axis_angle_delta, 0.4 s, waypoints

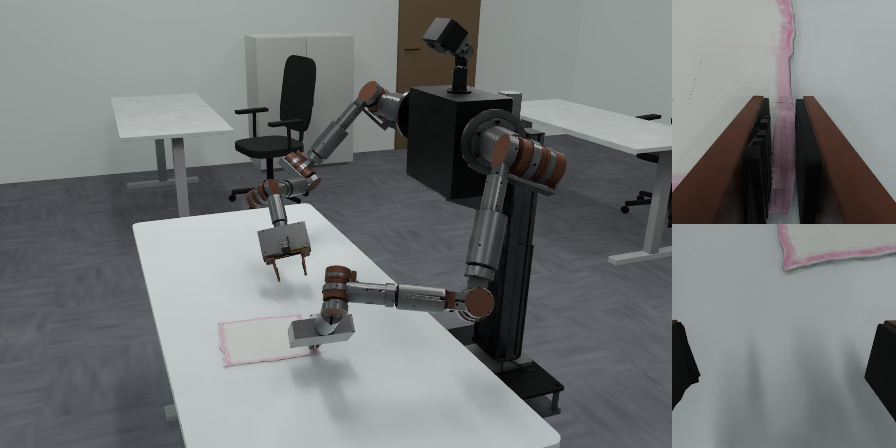R 476 7 79, 1 71 -71, 97 -18 -17, 72. L 508 311 24, -6 -72 -69, -100 9 -1, 10. Camera 946 1677 863, -32 -88 -34, -94 34 0

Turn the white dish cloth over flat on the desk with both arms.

right position: 1.3 12.5 0.0; rotation: 0.24 -0.89 0.39 11.9
left rotation: -0.18 0.66 0.72 0.1; gripper: 0.0
